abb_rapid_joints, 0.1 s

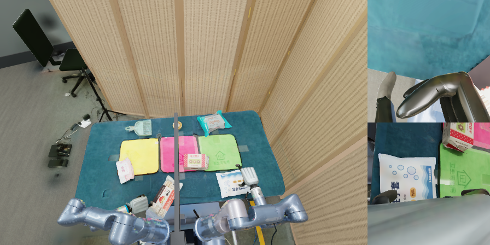R joints 3 -69 0 -95 -91 84 -9, 284 -367 127, 32 46 -83, 93 2 37, 104, tips -13 66 140, -17 158 142, -28 81 97, -43 83 85, -57 80 72. L joints -20 -75 13 -83 128 61 49, 187 252 22, 13 7 -99, 23 -97 -4, 103, tips 14 63 142, 19 156 142, 37 80 103, 46 81 82, 59 86 68. Camera -122 -18 1328, 57 -2 -82, -7 -100 -2
T_ROB_R: MoveAbsJ [2.8,-68.6,-0.5,-94.5,-91.2,84.1,-9.4], vmax, fine, tool0;
T_ROB_R: g_MoveTo 104.0;
T_ROB_R: Set_thumb [-13.1,66.2,140.2];
T_ROB_R: Set_index [-16.6,157.7,141.7];
T_ROB_R: Set_middle [-28.0,81.2,96.7];
T_ROB_R: Set_ring [-43.4,82.9,85.2];
T_ROB_R: Set_little [-57.4,80.2,72.2];
T_ROB_L: MoveAbsJ [-19.7,-74.8,12.5,-83.1,128.3,61.3,48.9], vmax, fine, tool0;
T_ROB_L: g_MoveTo 103.0;
T_ROB_L: Set_thumb [14.2,63.4,142.2];
T_ROB_L: Set_index [18.5,155.9,142.2];
T_ROB_L: Set_middle [37.4,80.2,103.0];
T_ROB_L: Set_ring [45.7,81.2,82.0];
T_ROB_L: Set_little [58.9,85.8,67.7];

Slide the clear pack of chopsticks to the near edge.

T_ROB_L: MoveAbsJ [-17.6,-75.3,12.3,-87.5,127.3,57.8,53.7], vmax, fine, tool0;
